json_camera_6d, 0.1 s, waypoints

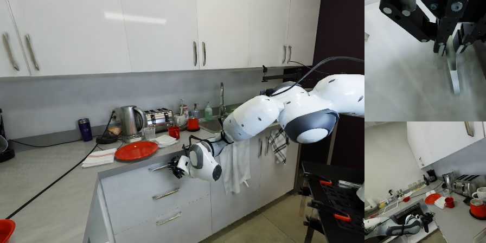R -77 267 871, -68 13 72, -18 -98 0, 17. Camera 380, -8 -97 -24
{"arm": {"position": [-0.077, 0.267, 0.871], "rotation": [-0.713, 0.131, -0.689, -0.185, -0.983, 0.004], "gripper": 0.017}}

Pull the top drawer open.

{"arm": {"position": [-0.076, 0.266, 0.869], "rotation": [-0.712, 0.128, -0.691, -0.181, -0.983, 0.005], "gripper": 0.000}}
